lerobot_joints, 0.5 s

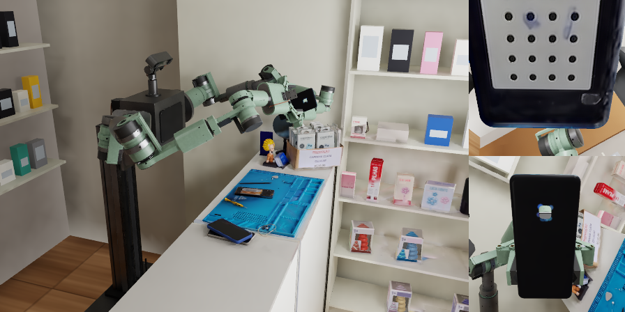R joints -6 30 40 -72 143 59 14, 628 -219 468, 29 94 -19, 39 -29 -87, 75. L joints -24 81 -151 35 -54 71 32, 563 -103 404, -28 -94 19, -40 29 87, 72. Camera 937 -1676 804, -32 88 -34, 94 34 0
{"right_j1.pos": -6.4, "right_j2.pos": 29.6, "right_j3.pos": 39.8, "right_j4.pos": -72.4, "right_j5.pos": 142.6, "right_j6.pos": 58.7, "right_j7.pos": 13.7, "right_grip.pos": 100, "left_j1.pos": -23.7, "left_j2.pos": 80.9, "left_j3.pos": -151.0, "left_j4.pos": 34.8, "left_j5.pos": -53.7, "left_j6.pos": 71.2, "left_j7.pos": 31.9, "left_grip.pos": 95}

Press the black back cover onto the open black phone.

{"right_j1.pos": -2.9, "right_j2.pos": 38.3, "right_j3.pos": 34.3, "right_j4.pos": -71.9, "right_j5.pos": 138.2, "right_j6.pos": 50.2, "right_j7.pos": 16.4, "right_grip.pos": 100, "left_j1.pos": -23.7, "left_j2.pos": 80.9, "left_j3.pos": -151.0, "left_j4.pos": 34.8, "left_j5.pos": -53.7, "left_j6.pos": 71.2, "left_j7.pos": 31.9, "left_grip.pos": 89}
